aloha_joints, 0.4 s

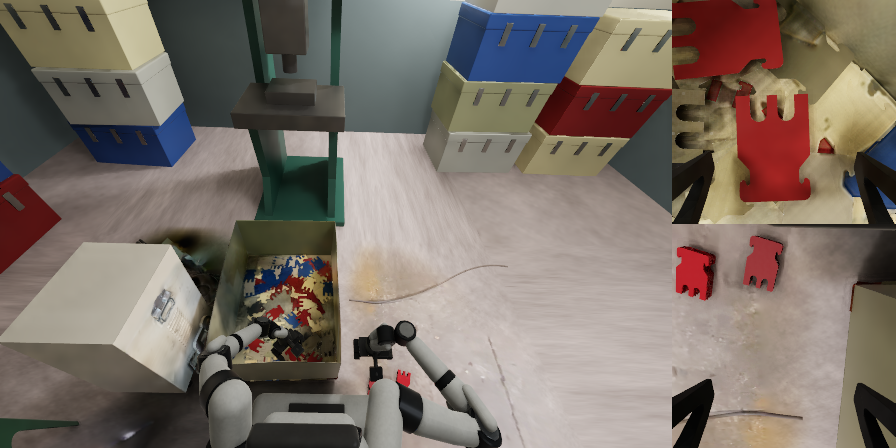R joints 4 72 -2 -142 -29 -54 -91, 300 -193 291, 2 -2 -100, -2 100 -2, 89. L joints -39 29 -70 -57 -22 -26 -54, 366 129 84, -27 -27 -92, -75 66 2, 89. Camera -45 -35 1349, 69 -1 -72, 2 -100 3
[-0.680, 0.499, -1.216, -0.999, -0.389, -0.452, -0.944, 0.99, 0.063, 1.256, -0.032, -2.472, -0.510, -0.949, -1.592, 0.99]

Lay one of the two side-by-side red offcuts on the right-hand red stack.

[-0.684, 0.492, -1.213, -0.997, -0.388, -0.448, -0.942, 0.99, 0.063, 1.256, -0.032, -2.472, -0.510, -0.949, -1.592, 1.00]
